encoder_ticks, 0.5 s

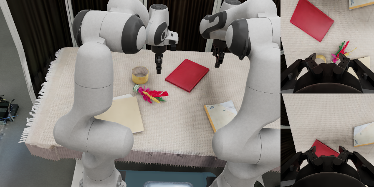R joints 1 25 0 -108 2 133 43, 638 -238 141, 1 3 -100, -100 -2 -1, 85. L joints -10 20 -10 -115 0 136 25, 571 48 140, -1 -5 -100, -100 -2 1, 85. Camera -516 67 1098, 68 5 -73, 7 -100 0
2057,2331,2050,823,2071,3565,2540,85,1939,2279,1939,737,2053,3594,2332,85

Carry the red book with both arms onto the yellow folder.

2052,2463,2057,988,2082,3522,2528,85,1910,2403,1947,875,2076,3584,2293,85
